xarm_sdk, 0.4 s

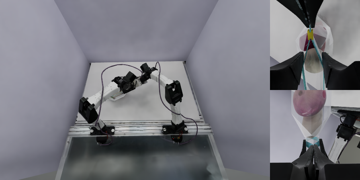R 342 55 171, -16 77 -62, -80 -47 -37, 2. L 309 108 183, 48 -7 -88, -82 -39 -42, 33. Camera -152 13 951, 50 1 -87, -1 -100 -2
right.set_servo_cartesian([341.8, 55.1, 171.5, -148.8, 43.7, -36.9])
right.set_gripper_position(21)
left.set_servo_cartesian([308.6, 107.7, 183.4, -154.6, -14.3, -71.1])
left.set_gripper_position(317)

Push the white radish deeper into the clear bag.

right.set_servo_cartesian([342.8, 50.1, 169.6, -150.0, 43.4, -38.3])
right.set_gripper_position(0)
left.set_servo_cartesian([311.1, 110.0, 183.1, -153.7, -14.1, -70.9])
left.set_gripper_position(534)
